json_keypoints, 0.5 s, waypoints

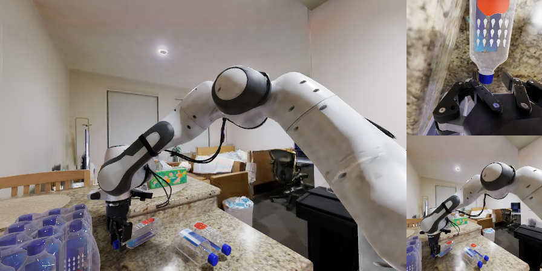R 660 213 35, 5 0 -100, -99 -16 -5, 57. Camera 32 397 400, 72 -70 2, -70 -72 -2
{"arm": {"points": [654.0, 213.9, 154.6, 697.7, 219.7, 36.6, 622.1, 207.2, 32.9]}}

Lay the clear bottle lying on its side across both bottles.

{"arm": {"points": [659.2, 216.9, 148.5, 678.5, 219.4, 29.5, 655.3, 216.2, 28.0]}}
